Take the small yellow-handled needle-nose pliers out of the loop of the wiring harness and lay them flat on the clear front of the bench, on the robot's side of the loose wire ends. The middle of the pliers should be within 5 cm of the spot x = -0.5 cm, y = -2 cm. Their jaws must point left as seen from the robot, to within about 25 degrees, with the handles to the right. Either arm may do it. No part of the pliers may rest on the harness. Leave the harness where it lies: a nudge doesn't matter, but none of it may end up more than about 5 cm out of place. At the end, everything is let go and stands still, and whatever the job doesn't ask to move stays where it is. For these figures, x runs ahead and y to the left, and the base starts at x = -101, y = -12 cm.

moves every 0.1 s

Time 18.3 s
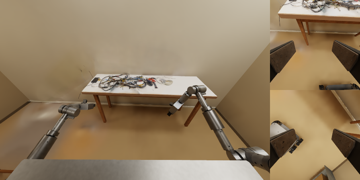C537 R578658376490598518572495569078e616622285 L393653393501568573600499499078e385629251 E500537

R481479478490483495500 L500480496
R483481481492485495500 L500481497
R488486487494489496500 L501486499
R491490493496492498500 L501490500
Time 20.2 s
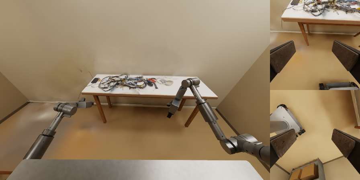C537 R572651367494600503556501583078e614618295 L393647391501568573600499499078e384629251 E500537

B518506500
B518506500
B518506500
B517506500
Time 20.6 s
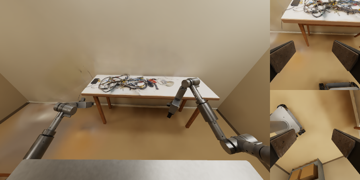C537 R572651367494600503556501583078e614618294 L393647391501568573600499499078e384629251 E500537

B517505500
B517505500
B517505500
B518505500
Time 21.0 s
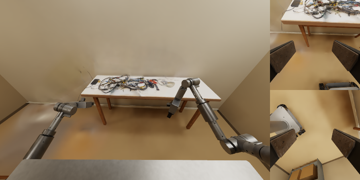C537 R572651367494600503556501583078e614618295 L393647391501568573600499499078e384629251 E500537

B518506500
B518506500
B518506500
B518506500
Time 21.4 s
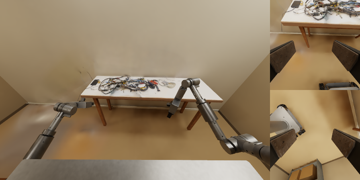C537 R572651367494600503556501583078e614618295 L393647391501568573600499499078e384629251 E500537

B518505500
B517505500
B517505500
B517505500
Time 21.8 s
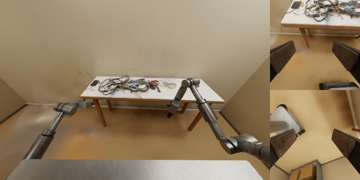C537 R572651367494600503556501583078e614618295 L393647391501568573600499499078e384629251 E500537

B518506500
B518506500
B518506500
B518506500
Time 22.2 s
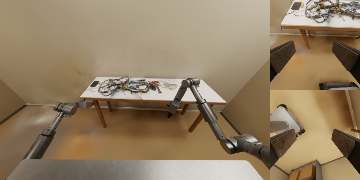C537 R572651367494600503556501583078e614618295 L393647391501568573600499499078e384629251 E500537

B518505500
B518505500
B518505500
B517505500
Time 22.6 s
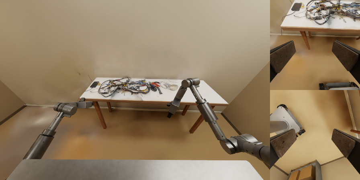C537 R572651367494600503556501583078e614618294 L393647391501568573600499499078e384629251 E500537

B517506500
B517506500
B517506500
B518506500
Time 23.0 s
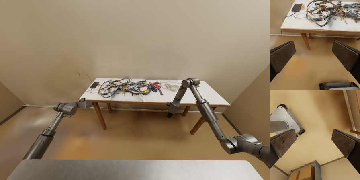C537 R572651367494600503556501583078e614618295 L393647391501568573600499499078e384629251 E500537

B518505500
B518505500
B518505500
B518506500
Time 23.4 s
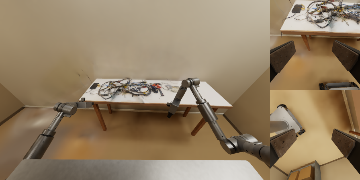C537 R572651367494600503556501583078e614618295 L393647391501568573600499499078e384629251 E500537

B517506500
B517506500
B517505500
B518505500
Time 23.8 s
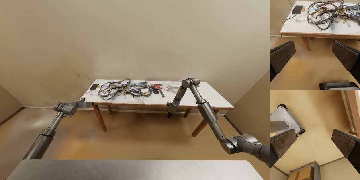C537 R572651367494600503556501583078e614618295 L393647391501568573600499499078e384629251 E500537

B518505500
B518506500
B518506500
B518506500
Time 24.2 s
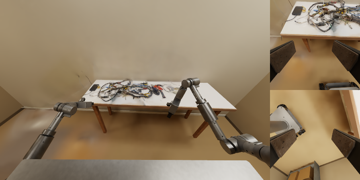C537 R572651367494600503556501583078e614618295 L393647391501568573600499499078e384629251 E500537

B518505500
B518505500
B517505500
B517506500
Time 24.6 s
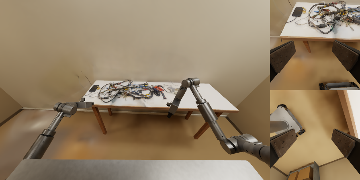C537 R572651367494600503556501583078e614618295 L393647391501568573600499499078e384629251 E500537

B517506500
B518506500
B518505500
B518505500
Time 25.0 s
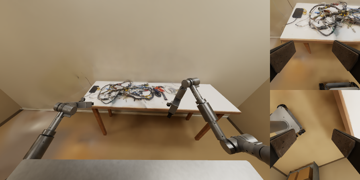C537 R572651367494600503556501583078e614618294 L393647391501568573600499499078e384629251 E500537

B518505500
B517506500
B518506500
B518506500
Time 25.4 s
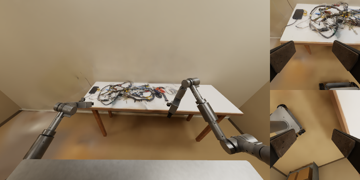C537 R572651367494600503556501583078e614618295 L393647391501568573600499499078e384629251 E500537

B518505500
B518505500
B517505500
B517506500
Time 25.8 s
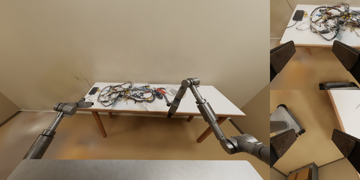C537 R572651367494600503556501583078e614618295 L393647391501568573600499499078e384629251 E500537

B517506500
B518506500
B518505500
B518505500
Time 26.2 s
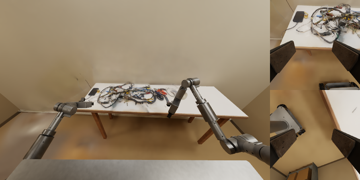C537 R572651367494600503556501583078e614618295 L393647391501568573600499499078e384629251 E500537

B518505500
B518506500
B518506500
B518506500
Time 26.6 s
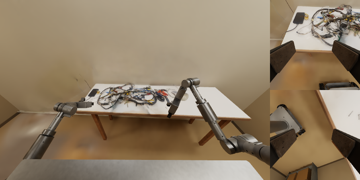C537 R572651367494600503556501583078e614618294 L393647391501568573600499499078e384629251 E500537

B517506500
B517505500
B517505500
B518505500
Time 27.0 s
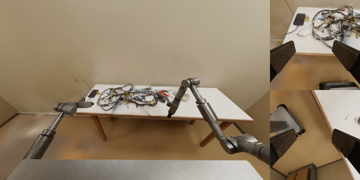C537 R572651367494600503556501583078e614618295 L393647391501568573600499499078e384629251 E500537

B518506500
B518506500
B518506500
B518505500
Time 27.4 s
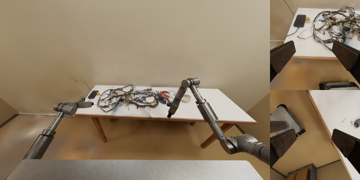C537 R572651367494600503556501583078e614618295 L393647391501568573600499499078e384629251 E500537

B518505500
B518505500
B517506500
B517506500
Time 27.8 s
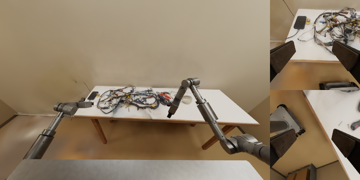C537 R572651367494600503556501583078e614618295 L393647391501568573600499499078e384629251 E500537

B517506500
B518505500
B518505500
B518505500
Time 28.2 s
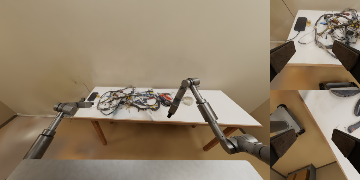C537 R572651367494600503556501583078e614618295 L393647391501568573600499499078e384629251 E500537

B518506500
B518506500
B518506500
B518505500
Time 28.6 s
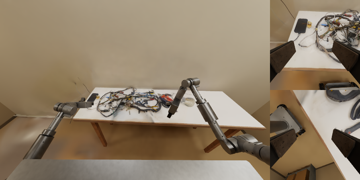C537 R572651367494600503556501583078e614618294 L393647391501568573600499499078e384629251 E500537

B517505500
B517505500
B517506500
B518506500
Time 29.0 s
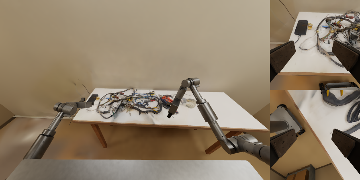C537 R572651367494600503556501583078e614618295 L393647391501568573600499499078e384629251 E500537

B518506500
B518506500
B518505500
B517505500
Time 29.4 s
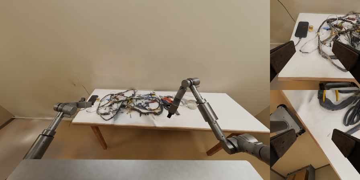C537 R572651367494600503556501583078e614618295 L393647391501568573600499499078e384629251 E500537

B518505500
B518505500
B518506500
B518506500
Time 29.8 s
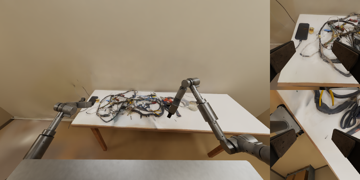C537 R572651367494600503556501583078e614618294 L393647391501568573600499499078e384629251 E500537

B517506500
B517506500
B517505500
B518505500
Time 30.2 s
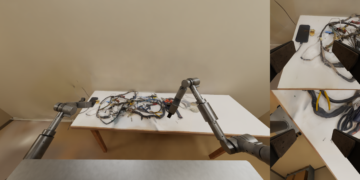C537 R572651367494600503556501583078e614618295 L393647391501568573600499499078e384629251 E500537

B518505500
B518505500
B518506500
B518506500
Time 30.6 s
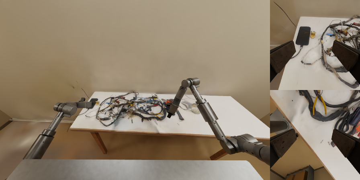C537 R572651367494600503556501583078e614618295 L393647391501568573600499499078e384629251 E500537

B518506500
B517506500
B517505500
B517505500
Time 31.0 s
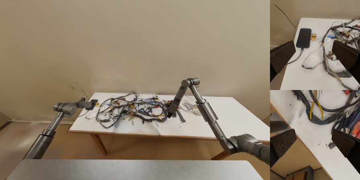C537 R572651367494600503556501583078e614618295 L393647391501568573600499499078e384629251 E500537

B518505500
B518505500
B518506500
B518506500
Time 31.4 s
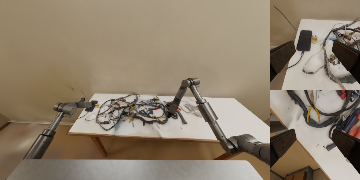C537 R572651367494600503556501583078e614618294 L393647391501568573600499499078e384629251 E500537

B513504500
B508503500
hold
hold
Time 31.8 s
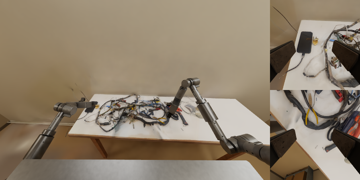C537 R572651367494600503556501583078e614618295 L393647391501568573600499499078e384629251 E500537

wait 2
R497508504498498498491
R494515508497496496491
R491523512497495494482
R490529514496494493484
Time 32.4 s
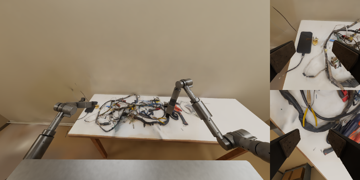C537 R569659371501600498551501586058e611616299 L393647391501568573600499499078e384629251 E500537

R491529511496493493483
R493525509496494494487
R497518505497497496491
R499512502499498497494
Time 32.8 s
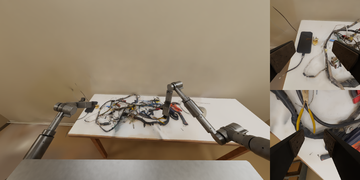C537 R567668374509599494545502589040e607614303 L393647391501568573600499499078e384629251 E500537

R500507500
R500502500
hold
hold
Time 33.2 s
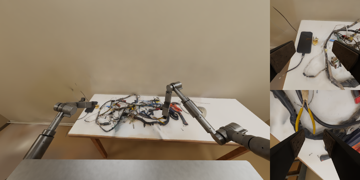C537 R567669374510599494544501590039e607614303 L393647391501568573600499499078e384629251 E500537

R501507499499500500481
R502514499499500500481
R502516499500500501493
R502516499
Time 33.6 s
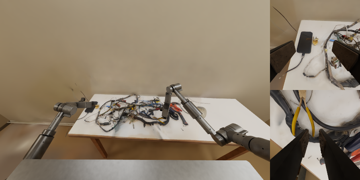C537 R568674374509599494544502590020e607615302 L393647391501568573600499499078e384629251 E500537

R502515498
R501512498
R501509499
R501507500
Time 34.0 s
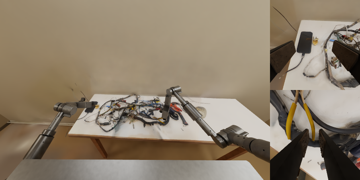C537 R568678374508599494544502590020e607616301 L393647391501568573600499499078e384629251 E500537

R501504500
hold
R500500500500500500480
R500500500500500500480
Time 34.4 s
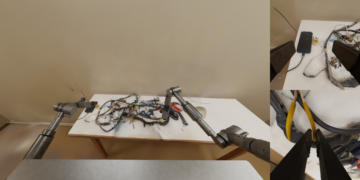C537 R568679373508599494544502590008e607616300 L393647391501568573600499499078e384629251 E500537

R500500500500500500492
R500500500500500500492
R500500500500500500492
R500493500
R500485500
R500473501
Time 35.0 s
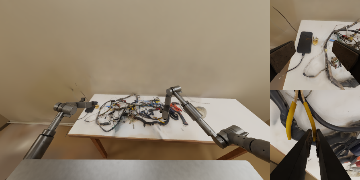C537 R568676373509599493543502590008e607616301 L393647391501568573600499499078e384629251 E500537

R500462501
R500475501
R500493501
hold
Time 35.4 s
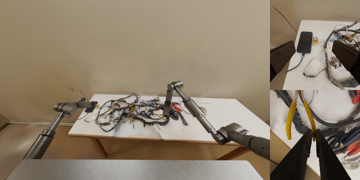C537 R568667373509599494543502590008e607614303 L393647391501568573600499499078e384629251 E500537

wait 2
R483499490500493501493
R467497479500486503493
R462499475500484505493
R461500476500483505493
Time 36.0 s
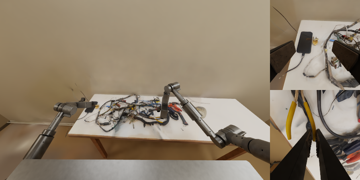C537 R556666366505600495526503597008e604617300 L393647391501568573600499499078e384629251 E500537

R461504475500483504493
R461505475500484504493
R462509476500484505493
R463513476500484505493
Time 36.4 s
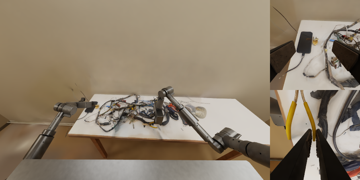C537 R540669356500600496501504600008e600619296 L393647391501568573600499499078e384629251 E500537

R469523479500489503493
R476530484500494501493
R487526490
R497518498
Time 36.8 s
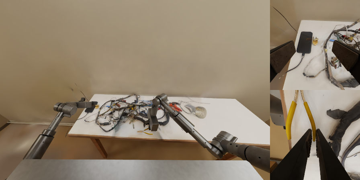C537 R531679349498600496492504600008e597622292 L393647391501568573600499499078e384629251 E500537

R499512499
R500509499
R500506500
R500503501
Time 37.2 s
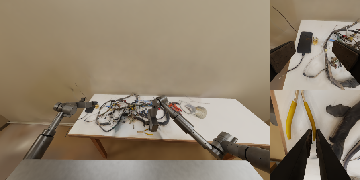C537 R531683350498600496493504600008e597622291 L393647391501568573600499499078e384629251 E500537

hold
hold
hold
hold
R500501500500500500517
